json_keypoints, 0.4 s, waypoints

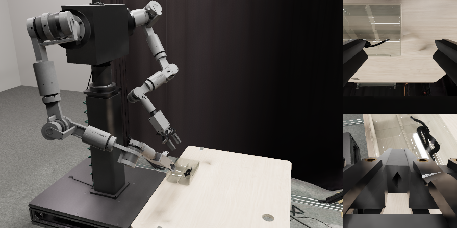R 373 -109 70, 18 72 -67, 97 -25 0, 0. L 340 49 116, 61 0 -79, -1 100 0, 74. Camera 849 -1408 860, -33 88 -34, 94 35 0
{"right": {"points": [351.3, -195.1, 150.2, 363.6, -106.5, 69.6, 383.0, -111.4, 69.6]}, "left": {"points": [266.5, 48.4, 210.7, 339.8, 95.6, 115.8, 340.4, 1.9, 116.0]}}

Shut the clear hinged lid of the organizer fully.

{"right": {"points": [348.1, -190.0, 162.4, 357.1, -104.0, 77.5, 389.6, -113.8, 77.8]}, "left": {"points": [266.5, 48.3, 210.7, 339.8, 95.6, 115.9, 340.3, 1.8, 115.9]}}
